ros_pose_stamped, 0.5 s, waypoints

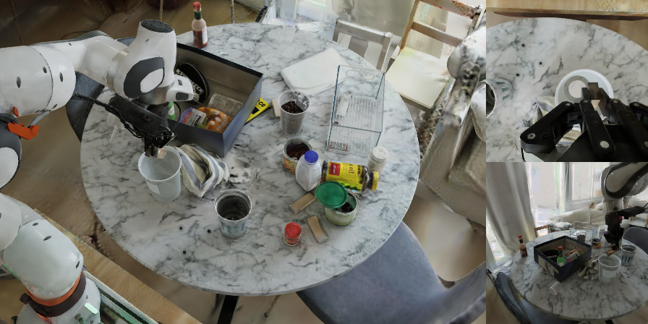R 374 17 223, -27 1 -96, -1 100 1, 14. Camera -144 -608 1266, 48 32 -82, 56 -83 0
pose: {position: {x: 0.3738, y: 0.0171, z: 0.2233}, orientation: {x: 0.008, y: -0.991, z: -0.004, w: 0.135}}
gripper: {position: 0.0140}

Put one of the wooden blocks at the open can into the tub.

pose: {position: {x: 0.3774, y: 0.0168, z: 0.1553}, orientation: {x: 0.008, y: -0.991, z: -0.004, w: 0.134}}
gripper: {position: 0.0000}
